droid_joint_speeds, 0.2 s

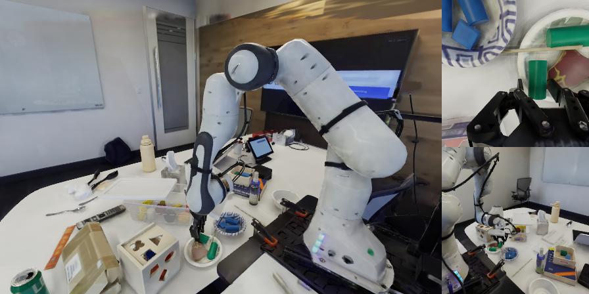R joints 29 46 -2 -134 15 178 -21, 418 181 33, -1 -2 -100, -53 85 -2, 46. Camera -94 563 658, 68 -65 -34, -68 -73 3

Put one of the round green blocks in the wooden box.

[-0.03, 0.00, 0.03, -0.02, 0.00, 0.04, -0.02, 0.47]
